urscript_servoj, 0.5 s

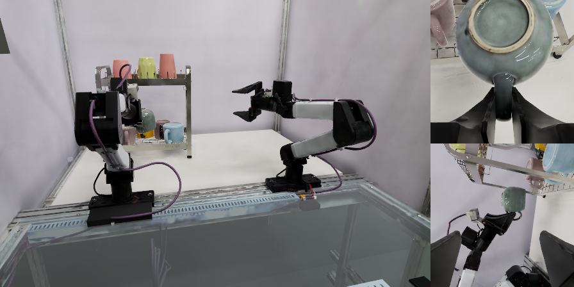R joints 14 30 22 10 -24 79, 227 -146 284, 79 62 4, 15 -13 -98, 89. L joints -2 41 32 -14 16 -1, 277 250 203, 88 -30 -36, -28 -95 11, 15. Camera -824 188 469, 92 -22 -31, -23 -97 0
servoj([0.2496, 0.5311, 0.3802, 0.1780, -0.4214, 1.3864]) # right
rq_move(4) # right
servoj([-0.0400, 0.7151, 0.5671, -0.2423, 0.2730, -0.0197]) # left
rq_move(214) # left

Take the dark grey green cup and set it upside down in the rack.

servoj([0.2509, 0.5271, 0.3807, 0.1872, -0.4150, 1.3826]) # right
rq_move(0) # right
servoj([-0.0411, 0.7125, 0.5468, -0.1139, 0.3053, 0.0714]) # left
rq_move(255) # left
